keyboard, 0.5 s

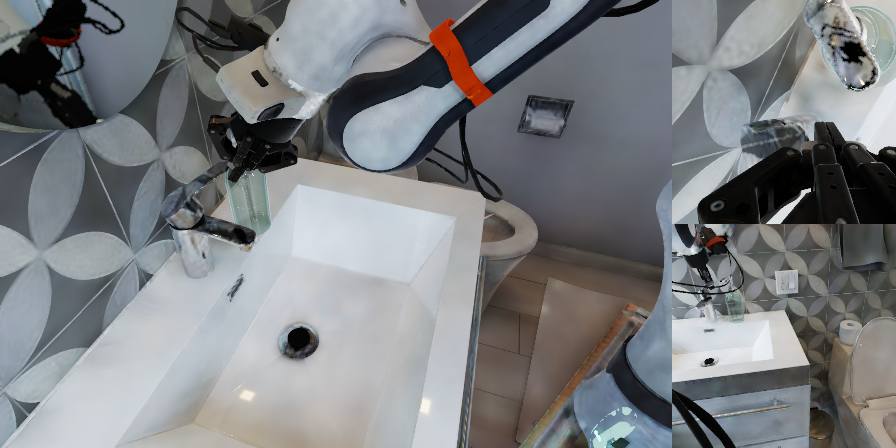R -145 347 511, -52 82 22, 85 50 15, 0. Camera 644, 0 66 75, 100 0 0

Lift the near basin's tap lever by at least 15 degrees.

> d13 r7 s3 x1
